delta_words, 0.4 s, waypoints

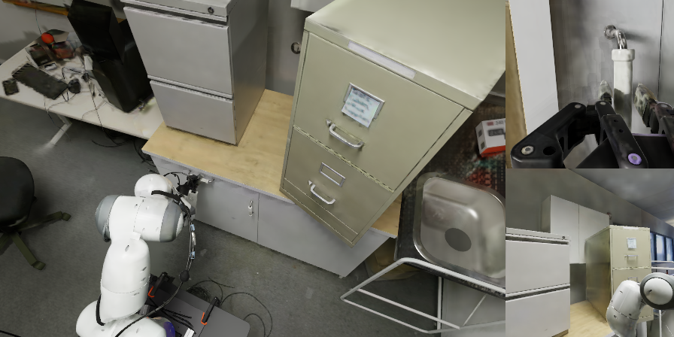R -266 1194 746, 45 39 80, -20 92 -33, 22. Camera 1103, 0 83 56, 100 0 0

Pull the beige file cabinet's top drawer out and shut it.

R left 18 up 20 near 63 tipright 1 open 16
